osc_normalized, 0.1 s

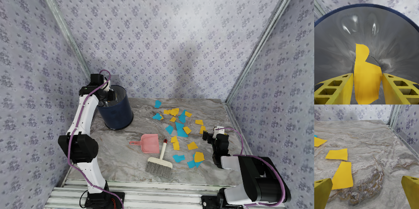R 375 -345 76, 90 -22 -39, -20 -98 7, 93. L 510 353 273, 65 7 -75, 11 -99 0, 37. Camera -65 9 831, 68 4 -73, 4 -100 -2

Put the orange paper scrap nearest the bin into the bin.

[0.000, 0.000, 0.000, 0.000, 0.000, 0.000, -1.00, -0.003, -0.002, -0.002, -0.001, 0.004, 0.000, 0.30]
